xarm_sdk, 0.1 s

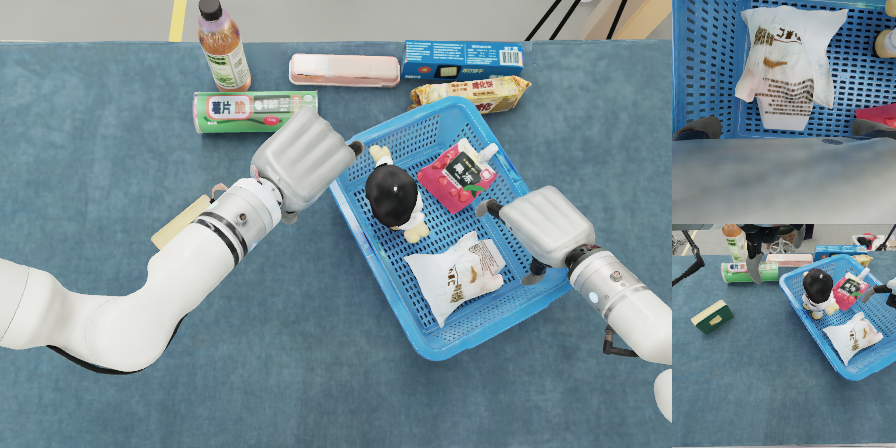R 343 -265 100, -13 24 -96, 85 52 1, 104, tips -16 70 139, -26 164 139, -30 80 95, -44 83 74, -59 83 63. L 396 6 224, 6 -13 -99, 72 -68 13, 101, tips 0 70 139, 9 163 144, 25 82 91, 38 85 75, 54 87 61. Camera 167 -4 841, 27 -2 -96, 0 -100 2
right.set_servo_cartesian([343.2, -264.6, 100.3, 179.3, -15.7, 121.8])
right.set_gripper_position(831)
right.move_thumb(-16.2, 69.9, 138.9)
right.move_index(-25.8, 163.6, 139.1)
right.move_middle(-29.8, 80.5, 94.7)
right.move_ring(-44.4, 83.0, 74.4)
right.move_little(-58.9, 82.7, 62.7)
left.set_servo_cartesian([395.8, 6.3, 223.5, 172.4, 3.2, 45.9])
left.set_gripper_position(850)
left.move_thumb(0.2, 70.4, 139.5)
left.move_index(8.8, 162.6, 143.7)
left.move_middle(24.8, 82.0, 91.4)
left.move_ring(37.8, 85.1, 74.7)
left.move_little(54.1, 86.5, 60.6)

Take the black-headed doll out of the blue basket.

right.set_servo_cartesian([343.3, -264.7, 100.5, 179.3, -15.8, 121.8])
right.set_gripper_position(808)
right.move_thumb(-16.3, 69.2, 139.1)
right.move_index(-25.8, 163.8, 139.0)
left.set_servo_cartesian([397.1, -22.9, 226.0, 173.5, 2.9, 43.2])
